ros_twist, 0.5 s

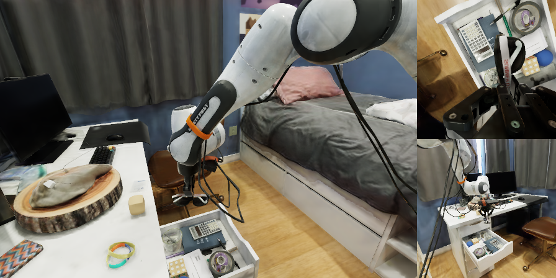R 605 266 25, 1 -2 -100, -87 50 -2, 14. Camera 11 466 524, 83 -39 -39, -43 -90 -2

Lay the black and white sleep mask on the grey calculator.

twist: {linear: {x: 0.027, y: -0.055, z: -0.128}, angular: {x: 0.00, y: 0.01, z: 0.13}}
gripper: {position: 0.000}
